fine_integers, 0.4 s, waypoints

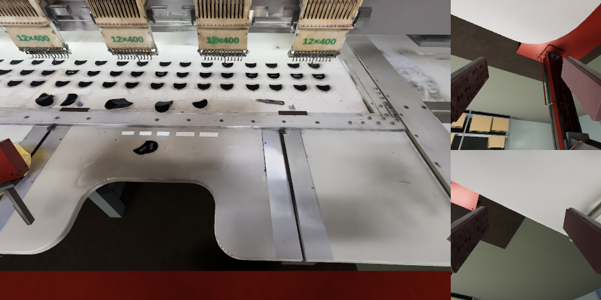R 258 -498 84, -24 -6 -97, 43 -90 -5, 68. L 271 461 80, -46 -22 -86, 44 -90 0, 67. Base. Head 0 52. Camera 113 1 534, 62 0 -78, 0 -100 0
25797,-49840,8387,30284,6980,-3895,6827,27104,46069,8001,28457,6686,-7758,6748,0,0,0,-2,9004

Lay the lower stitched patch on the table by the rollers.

25797,-49839,8363,30285,6991,-3894,6699,27103,46074,8027,28444,6658,-7755,6686,1881,-427,39,-2,9001
